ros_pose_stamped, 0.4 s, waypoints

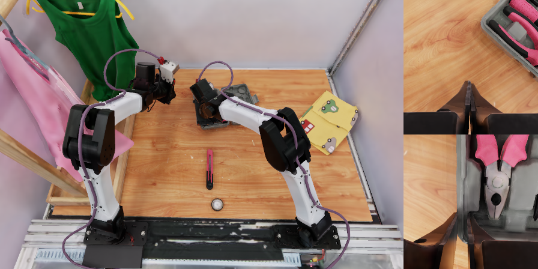R 422 39 40, 49 26 -83, 23 -96 -16, 11. L 512 150 103, 68 -48 -55, -57 -82 2, 0. Camera -118 11 854, 51 3 -86, 2 -100 -2
right_pose: {position: {x: 0.4221, y: 0.0389, z: 0.0396}, orientation: {x: -0.953, y: -0.092, z: -0.267, w: 0.111}}
right_gripper: {position: 0.0110}
left_pose: {position: {x: 0.5121, y: 0.1496, z: 0.1032}, orientation: {x: 0.842, y: -0.256, z: 0.451, w: 0.149}}
left_gripper: {position: 0.0000}

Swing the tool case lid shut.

right_pose: {position: {x: 0.4289, y: 0.0289, z: 0.1171}, orientation: {x: -0.896, y: -0.017, z: -0.232, w: 0.379}}
right_gripper: {position: 0.0000}
